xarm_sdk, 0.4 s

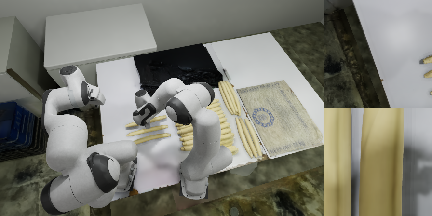R 316 116 47, -21 -9 -97, 92 33 -22, 29. L 263 415 337, -4 3 -100, -2 -100 -3, 78. Camera -174 -14 1209, 46 2 -89, 8 -100 2
right.set_servo_cartesian([316.2, 115.7, 47.0, -167.1, 0.6, 109.9])
right.set_gripper_position(318)
left.set_servo_cartesian([263.1, 414.5, 336.9, -178.4, 2.4, -0.9])
left.set_gripper_position(846)

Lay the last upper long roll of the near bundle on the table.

right.set_servo_cartesian([318.1, 125.5, 22.9, -167.9, -0.2, 109.5])
right.set_gripper_position(310)
left.set_servo_cartesian([263.1, 414.6, 336.8, -178.4, 2.4, -0.9])
